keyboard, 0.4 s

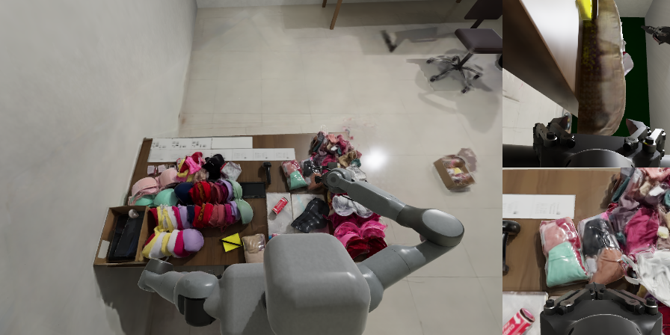R 357 1104 508, -1 91 42, 100 0 4, 0. L -5 1301 65, 93 0 37, 0 -100 1, 89. Camera 1326, -1 88 47, 100 1 0

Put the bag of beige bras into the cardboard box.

L> d5 w2 x50
